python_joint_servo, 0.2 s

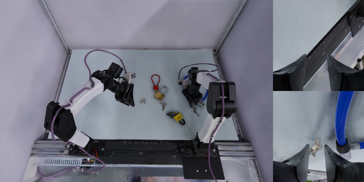R joints 2 108 68 -55 2 -27, 278 -321 19, -7 -4 -100, 48 -88 0, 26. L joints -30 86 71 -53 35 -12, 206 65 170, -3 -65 -76, -42 -68 60, 35. Camera -186 26 966, 51 1 -86, 1 -100 0
right.servo_j([0.034, 1.887, 1.192, -0.964, 0.037, -0.473])
right.gripper.move(0.026)
left.servo_j([-0.524, 1.509, 1.241, -0.933, 0.612, -0.204])
left.gripper.move(0.035)

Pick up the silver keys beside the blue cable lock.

right.servo_j([0.036, 1.902, 1.183, -0.937, 0.037, -0.472])
left.gripper.move(0.036)
